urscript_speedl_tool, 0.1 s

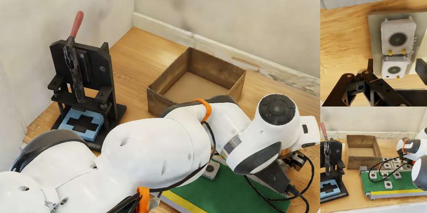R 315 873 609, 27 91 31, -74 -1 67, 67. Camera 899, 0 74 67, 100 0 0

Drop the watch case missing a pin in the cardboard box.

speedl(in_tool([0.000, 0.000, 0.000, -0.01, 0.02, 0.02]), a=5)
rq_move(58)
